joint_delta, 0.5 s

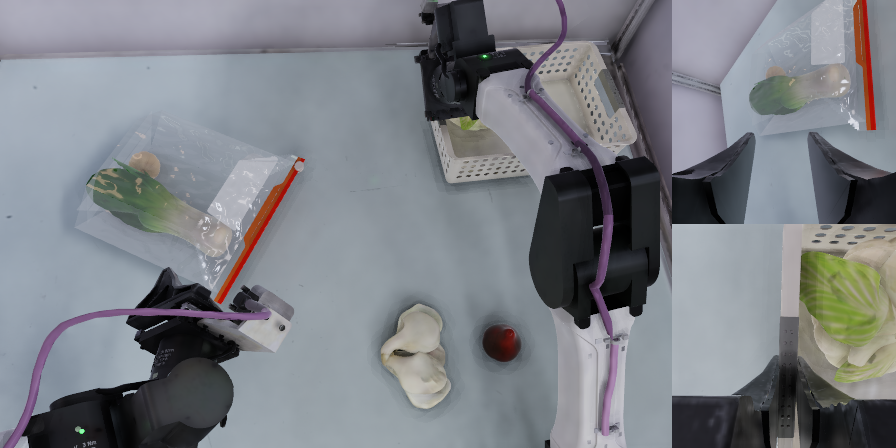R joints 11 132 111 -31 4 2, 562 -205 80, 63 6 -78, 12 -99 3, 11. L joints -70 59 35 -6 -61 24, 229 133 203, 96 -9 -25, -25 -62 -75, 40. Camera -8 -25 809, 45 -2 -89, -4 -100 0

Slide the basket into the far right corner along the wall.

R496623694432546527489 L500500500500500500501
